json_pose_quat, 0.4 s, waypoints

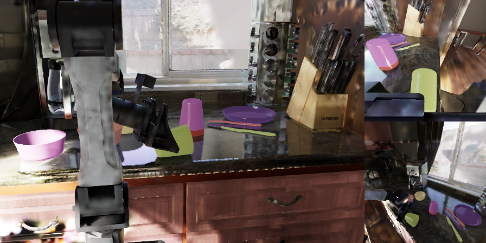R 273 -127 29, 17 -91 -38, -97 -22 9, 74. Camera -456 -73 298, 96 -11 -27, -12 -99 0
{"arm": {"position": [0.273, -0.127, 0.029], "rotation": [0.377, 0.664, -0.496, 0.412], "gripper": 0.074}}

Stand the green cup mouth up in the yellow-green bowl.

{"arm": {"position": [0.285, -0.131, 0.058], "rotation": [0.207, 0.746, -0.586, 0.239]}}
